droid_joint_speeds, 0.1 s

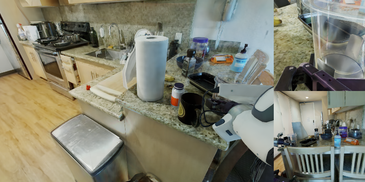R joints 9 -6 29 -159 -83 109 -30, 418 27 45, 61 -74 -28, -76 -64 2, 87. Camera 263 586 383, 69 -50 -53, -60 -80 -2

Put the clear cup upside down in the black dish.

[-0.01, 0.00, -0.01, 0.00, -0.02, 0.01, 0.00, 0.00]
